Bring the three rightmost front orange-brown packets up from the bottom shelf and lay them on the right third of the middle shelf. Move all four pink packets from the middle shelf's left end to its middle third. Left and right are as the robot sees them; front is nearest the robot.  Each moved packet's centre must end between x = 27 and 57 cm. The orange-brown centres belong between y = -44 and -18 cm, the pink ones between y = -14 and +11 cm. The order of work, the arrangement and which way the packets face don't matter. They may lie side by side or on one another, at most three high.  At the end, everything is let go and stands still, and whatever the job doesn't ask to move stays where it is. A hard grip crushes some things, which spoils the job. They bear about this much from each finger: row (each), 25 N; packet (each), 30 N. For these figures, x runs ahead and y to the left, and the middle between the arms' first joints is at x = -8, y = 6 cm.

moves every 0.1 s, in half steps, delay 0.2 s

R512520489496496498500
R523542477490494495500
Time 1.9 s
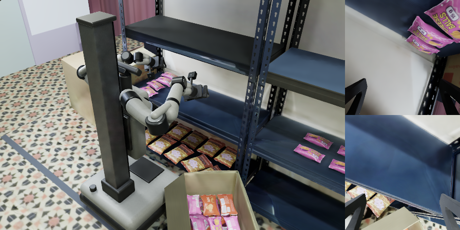C535 R533713599553564556585461464089e476683498 L476713687550564558413537534089e364708664

R535576461485488495500
R547584454482482492500
R545592445476478491500
R541588443474474488500
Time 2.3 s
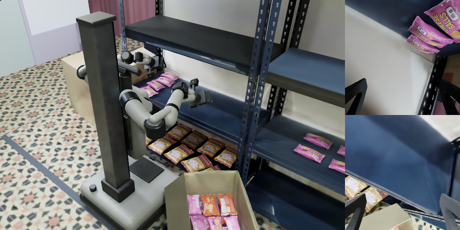C535 R539724593553566553585453475089e473689496 L476713687550564558413537534089e364708664

R522584443470466487500
R510584438464460486500
R485576444461454492500e444480503
R470568447458450494500e456462507
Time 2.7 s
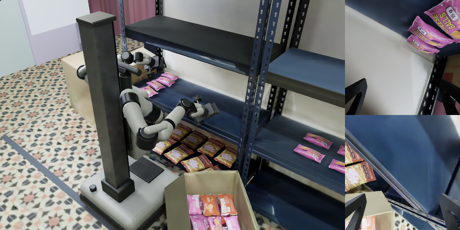C535 R546740583549571551579440507089e464698493 L476713687550564558413537534089e364708664

R466572458461454495500
R464586468466462498500
R470610484471476504500
R476624500477484504500e606428527
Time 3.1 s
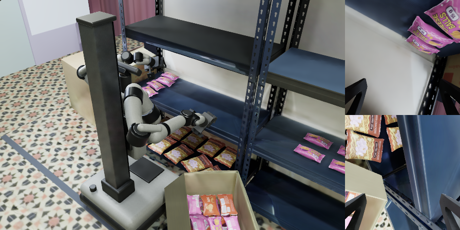C535 R542751576540579546566440546089e457695494 L476713687550564558413537534089e364708664

R486628515483494505500e672400560
R492634518487504509500
R486642520489510509500
R493640522490514506500e702516652
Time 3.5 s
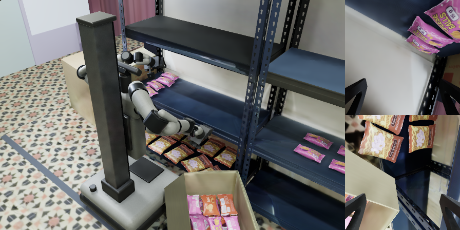C535 R538777576534586537562450560089e480682503 L476713687550564558413537534089e364708664

R486644523491518508500
R482648513492526509500e619614603
R476648500489528509500
R484628506494528505500
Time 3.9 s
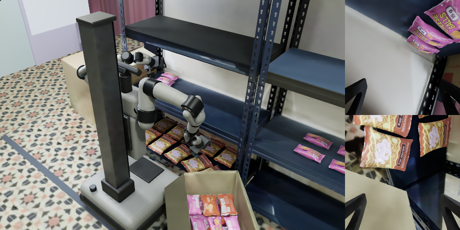C535 R540802583536588531571452552089e516685528 L476713687550564558413537534089e364708664

R491614505494528502500
R486614496495530504500
R475630474490534506500e477664462
R473638476490536506500e458670473
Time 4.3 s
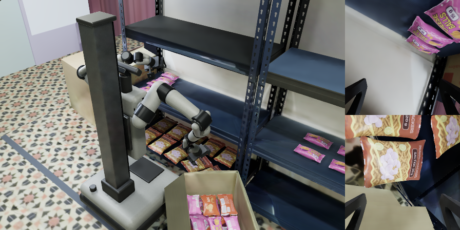C535 R541821590540588526579453540089e526707536 L476713687550564558413537534089e364708664

R469614482492530507500e457634487
R455586489496518511500
R481540490497508505500
R513506502
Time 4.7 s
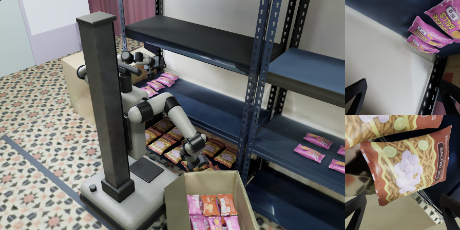C535 R540842589543589515586454522089e521736531 L476713687550564558413537534089e364708664

R505498503
hold
R503498497
hold
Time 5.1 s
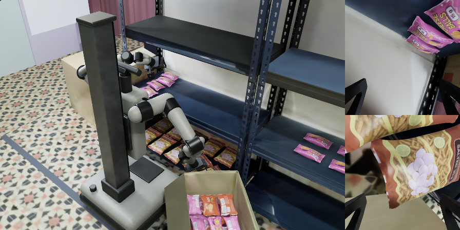C535 R538847587542590512588457520089e519741531 L476713687550564558413537534089e364708664

R511524501497500497500
R521550503
R529558509500500494500
R526554514503498492500e465558509
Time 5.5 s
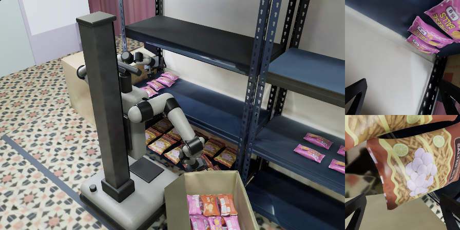C535 R539848587543590511587456520089e519741532 L476713687550564558413537534089e364708664

R517538514507498481500e455562497
R505528506510500472500
R500526503511500467500
R511522504511500464500
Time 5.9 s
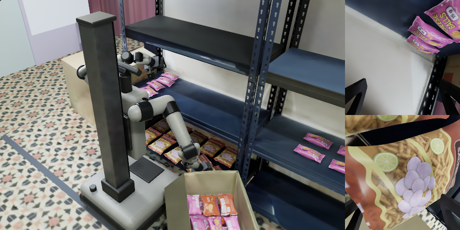C535 R549857589556582513580443520089e511753534 L476713687550564558413537534089e364708664

R505520503509500471500
R493526501507500478500
R491516505505500490484
R490508504503500500484
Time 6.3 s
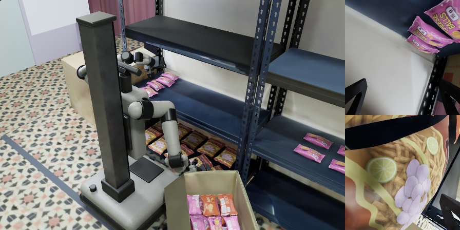C535 R554859590575564518562423516089e496766532 L476713687550564558413537534089e364708664

R495502504501498502477e469512495
R498500504501498502486e462516493
R490498501503500503480
R478498506502500506488
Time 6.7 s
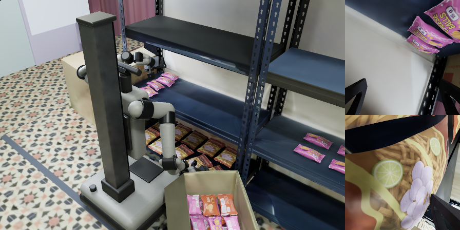C535 R555859590578560518558420515062e489770533 L476713687550564558413537534089e364708664

R496484501500500500481
R499482496498500501488e469504482
R498492491497500503494e468506485
R492506485
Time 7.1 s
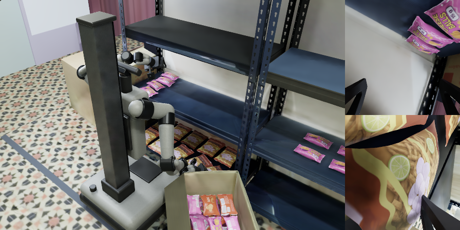C535 R553857592577560520559420514037e487771531 L476713687550564558413537534089e364708664

R495506491
R496506493
R495506491
R496506493
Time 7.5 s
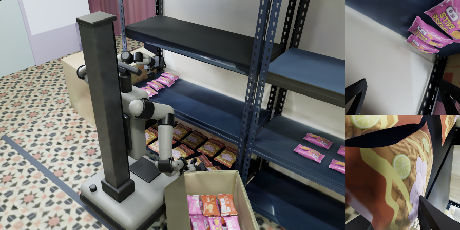C535 R554855592577560520559420514034e485771530 L476713687550564558413537534089e364708664

R498506491
R498504494
R498504494
R499504496
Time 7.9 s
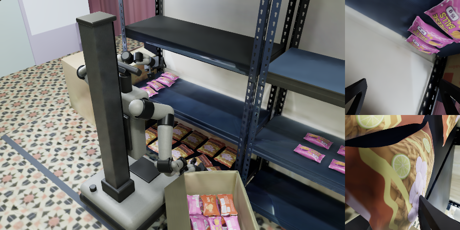C535 R553856592577561520559421514034e484771530 L476713687550564558413537534089e364708664

R499502496
R499502496
R500500497499500498495
R502498499497500500495
R502498499497500500495
R503498500500500500507e473510500
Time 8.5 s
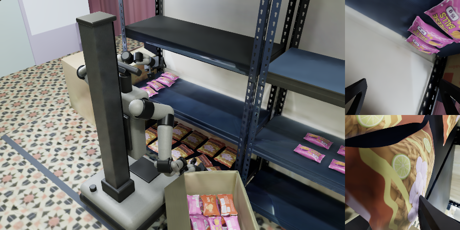C535 R553856591577561520559421515034e483771530 L476713687550564558413537534089e364708664

R504486510508508491500e451522514
R500478518517516483500
R488448535514504488500
R489422533506492495500
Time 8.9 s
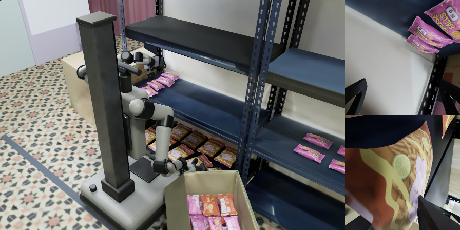C535 R554855590579559516558419511032e479773529 L476713687550564558413537534089e364708664

R480398528494472508507e532452421
R462398523484456522500e575418403
R448406522482442521500
R442422519482434519507
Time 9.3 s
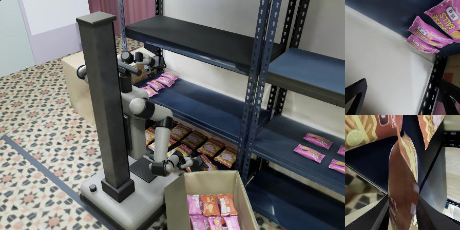C535 R548841595574563523561423515029e480768522 L476713687550564558413537534089e364708664

R442436519486428515500e647352467
R436446527491424514500e695314537
R438434517491426514507e688280590
R451406511492428512500e631274592
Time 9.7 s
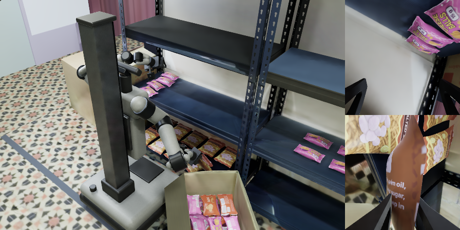C535 R537829597552576539561435546027e499747509 L476713687550564558413537534089e364708664

R489356496498442507500e561260569
R513326491504454505507e500258540
R517318474505468506500e451264517
R524314466504480505500e409282500
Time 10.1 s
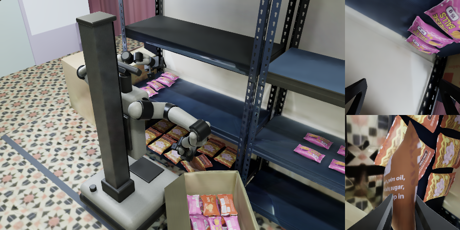C535 R522817595518586548544449574024e522707522 L476713687550564558413537534089e364708664

R531322460504490502507e380312491
R532340461503494500500
R521354460503496503500
R510358457501498507507
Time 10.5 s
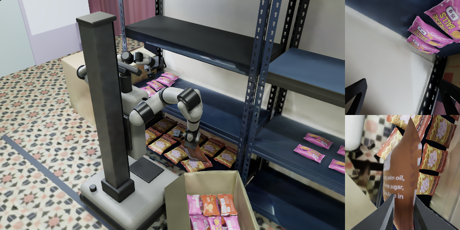C535 R524785586505587550537452579020e507669524 L476713687550564558413537534089e364708664

R514358456501498504500e358444478
R516360454501496504500e367468470
R522356462507498502507
R526356469508498501500
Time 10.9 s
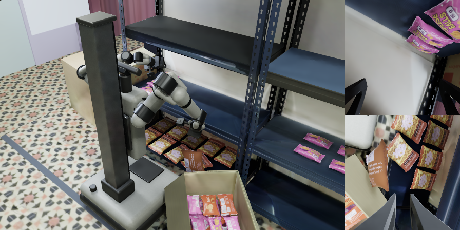C535 R524763577497588548539457581017e485652524 L476713687550564558413537534089e364708664

R500500500500500500500
R500500500500500500507
R479482518508494509500
R516460500505498493500
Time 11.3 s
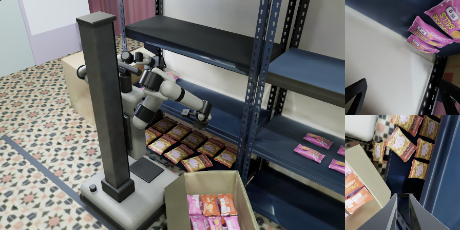C535 R528745570495588547541459581014e471648523 L476713687550564558413537534089e364708664

R500494500503500497507
R495496507
R497494508
R497494508
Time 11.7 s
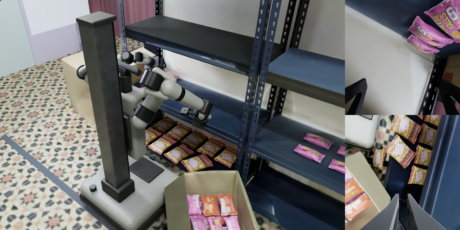C535 R528742570493587548541458581010e472648523 L476713687550564558413537534089e364708664

R497496505
R498498504
R498498504
R500498503
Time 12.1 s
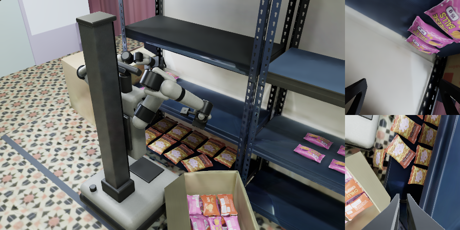C535 R528742570494587548541458581009e471648523 L476713687550564558413537534089e364708664

hold
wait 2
R501528507497502497540
R502556511495504497540
R496596520492508497539
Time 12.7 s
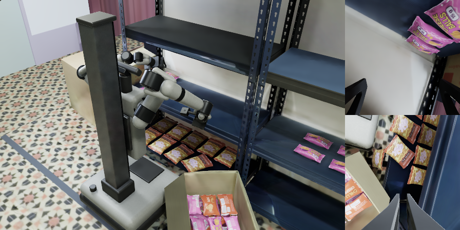C535 R528743571494587549540457581016e472649523 L476713687550564558413537534089e364708664

R498622523488510495520e566544469
R492636528486508496509e587562466
R499632533485506495500
R499634535485506498500
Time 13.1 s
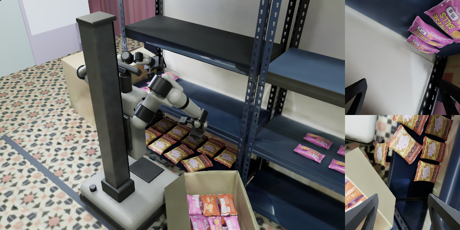C535 R528763574501590543544461581061e483655520 L476713687550564558413537534089e364708664

R491644529484508503500
R492644528483508505500e611620509
R501644523480508504500e599630519
R503638534480504504500
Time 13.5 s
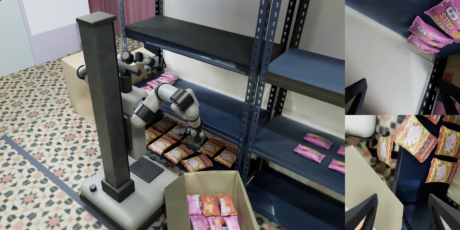C535 R529786580506594534547467582061e502668519 L476713687550564558413537534089e364708664

R505636539481506506500
R496646522475508511500
R501644523474508512500
R502632527478508511500
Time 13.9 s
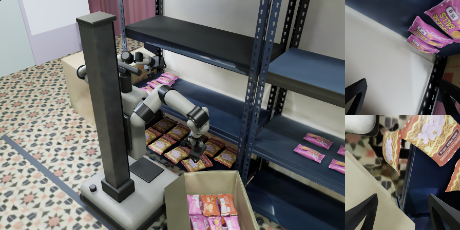C535 R532818585506598518553482583061e521698526 L476713687550564558413537534089e364708664

R497624524478508511500
R495594515481506509500e505582557
R496566514488504505500e501554547
R501528510
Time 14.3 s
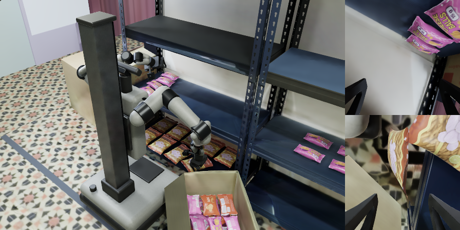C535 R534841589500600503558497582061e526721535 L476713687550564558413537534089e364708664

R508506503
R505500493
R503500495
R503502495
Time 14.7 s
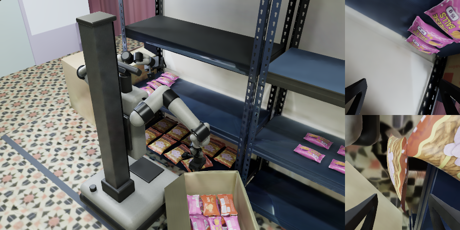C535 R532849592498600499558502581061e526728541 L476713687550564558413537534089e364708664

R503500495
R503500495
R502500496
hold
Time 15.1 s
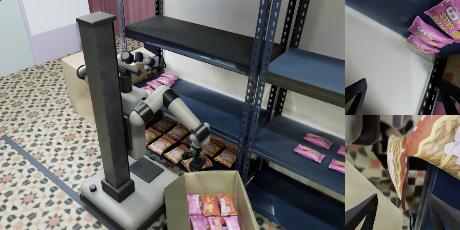C535 R533849592498600499558502581061e526728541 L476713687550564558413537534089e364708664

hold
R500518497498500501500
R499536496497498503500
R493550495495498504500
R477552504497496508500
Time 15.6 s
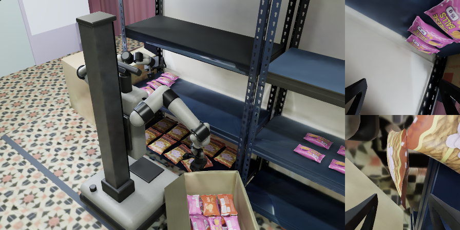C535 R535851590499600497560503580061e526729541 L476713687550564558413537534089e364708664

R481552506498496507500
R487550503497496505500
R484550500497496505500
R483550505497496505500
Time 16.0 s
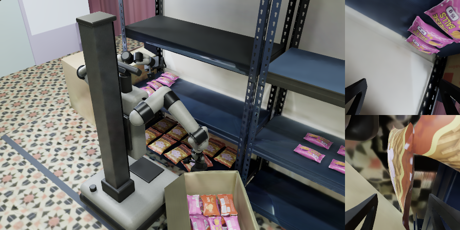C535 R535861589497600493559507581061e524737545 L476713687550564558413537534089e364708664

R483546505497496505500
R484540506498498504500
R485522508501498504486
R488508508501498504486
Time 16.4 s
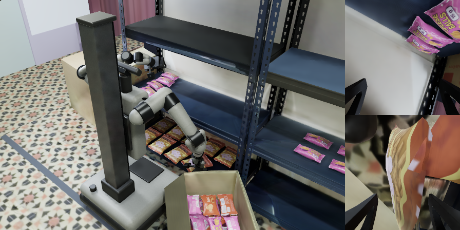C535 R534870588495599490558511581061e522744549 L476713687550564558413537534089e364708664

R495502507501498502479
R497502508501498502487
R497500508501498502493
R497500508
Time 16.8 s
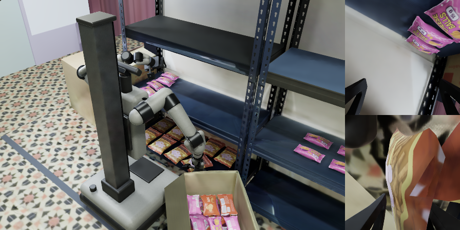C535 R533872588493599490557512581037e521746550 L476713687550564558413537534089e364708664

R497500505
R495500504
hold
hold
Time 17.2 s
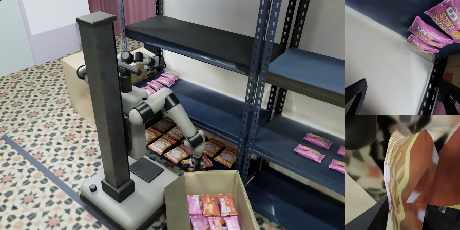C535 R533872588493599490557512581034e521746550 L476713687550564558413537534089e364708664

R500500500500500500495
R498500501500500500495
R500498500500500500494
R500498500500500500494
R500498497500500500494
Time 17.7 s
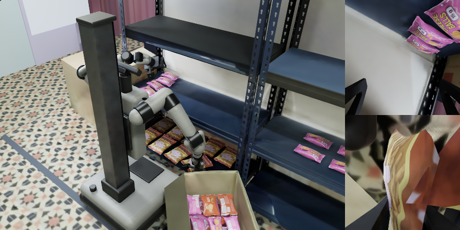C535 R533872589493599490557512581029e521746550 L476713687550564558413537534089e364708664

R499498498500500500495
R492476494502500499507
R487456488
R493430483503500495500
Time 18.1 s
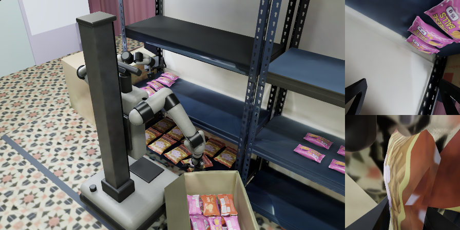C535 R532872589493599490557512581028e521746550 L476713687550564558413537534089e364708664

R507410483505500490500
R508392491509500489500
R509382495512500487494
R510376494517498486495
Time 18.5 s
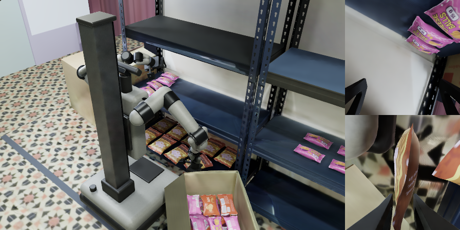C535 R527857588494600494554509583025e525733542 L476713687550564558413537534089e364708664

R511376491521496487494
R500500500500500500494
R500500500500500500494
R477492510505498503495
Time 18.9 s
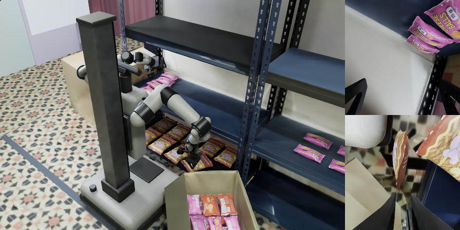C535 R528836588501600504552496585017e526715534 L476713687550564558413537534089e364708664

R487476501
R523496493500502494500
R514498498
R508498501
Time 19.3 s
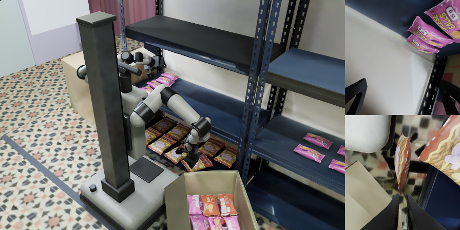C535 R524836589498600505551497586010e526715534 L476713687550564558413537534089e364708664

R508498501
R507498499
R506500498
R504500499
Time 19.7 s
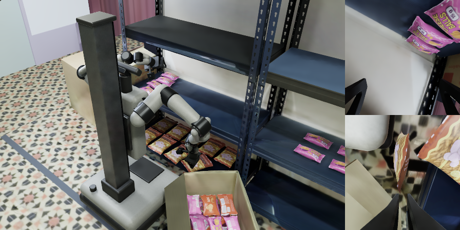C535 R525835589499600505551496586010e526715534 L476713687550564558413537534089e364708664

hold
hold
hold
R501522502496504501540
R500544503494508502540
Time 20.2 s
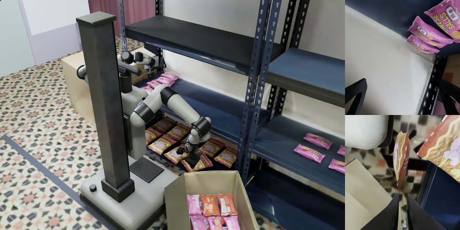C535 R525835588500600505552495586010e526715534 L476713687550564558413537534089e364708664

R493558504493510504536
R477564501491510508517
R484564500490510506507
R489562502491510505500
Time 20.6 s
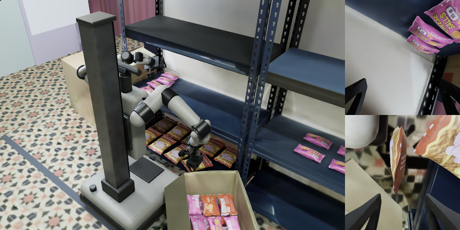C535 R528843589501600503556498583056e526722537 L476713687550564558413537534089e364708664

R483560502492508507500
R482560500494506505500
R484560500495502504500
R484558500
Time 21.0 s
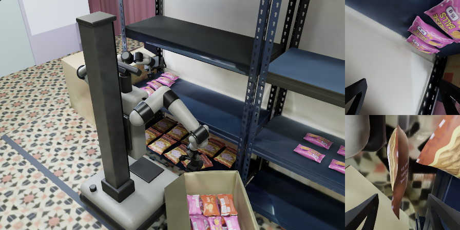C535 R528855589499600498561502579059e525732541 L476713687550564558413537534089e364708664

R482556500
R482558500
R483554502
R481548503e486532526
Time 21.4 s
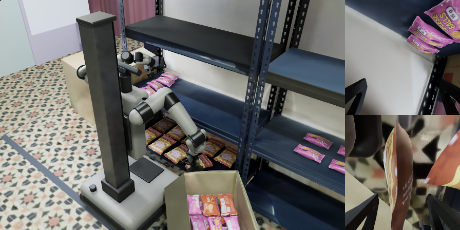C535 R528866589499600495563504578059e522741545 L476713687550564558413537534089e364708664

R483526507503500503488e492518521
R483510505501498504488
R489500509503498503480
R492500507501498502487
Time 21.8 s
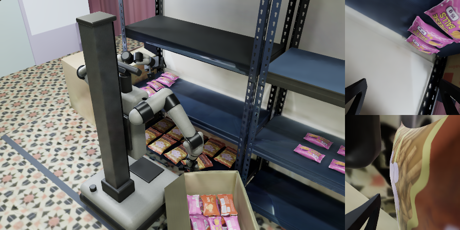C535 R527873588498600495563505578051e520747548 L476713687550564558413537534089e364708664

R491502502500498503494
R491502502
R491502502
R496500501
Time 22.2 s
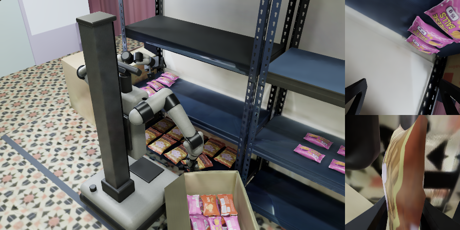C535 R527873589498600496562505578034e520747549 L476713687550564558413537534089e364708664

hold
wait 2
R499500498500500500495
R499500498500500500495
R499500498500500500494
